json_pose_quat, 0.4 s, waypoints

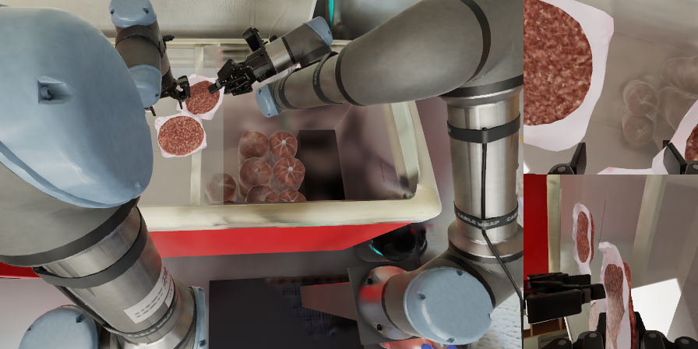R 564 67 24, -22 88 -42, 10 -41 -91, 26. L 531 199 -2, 0 1 -100, 25 -97 -1, 70. Camera 56 41 722, 35 -10 -93, -10 -99 7
{"right": {"position": [0.564, 0.067, 0.024], "rotation": [0.534, -0.837, -0.103, 0.066], "gripper": 0.026}, "left": {"position": [0.531, 0.199, -0.002], "rotation": [0.006, -0.992, -0.124, 0.002], "gripper": 0.070}}

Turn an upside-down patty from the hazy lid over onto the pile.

{"right": {"position": [0.561, 0.077, 0.032], "rotation": [0.552, -0.825, -0.102, 0.068]}, "left": {"rotation": [0.005, -0.992, -0.125, 0.003]}}
